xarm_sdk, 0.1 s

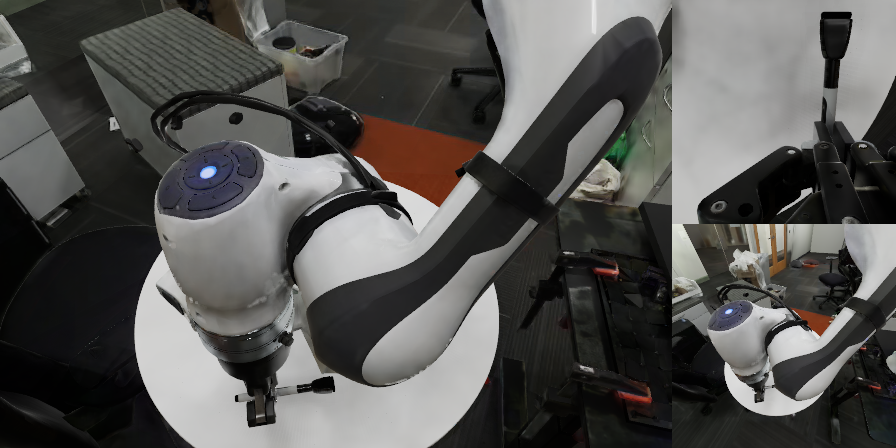R 606 229 93, 3 -1 -100, -38 93 -2, 9. Camera 468 417 610, 17 -67 -72, -97 -23 -2
arm.set_servo_cartesian([606.2, 228.9, 93.3, -178.6, 1.4, -157.9])
arm.set_gripper_position(86)

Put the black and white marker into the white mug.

arm.set_servo_cartesian([588.1, 224.4, 106.8, -179.9, -0.3, -157.0])
arm.set_gripper_position(0)
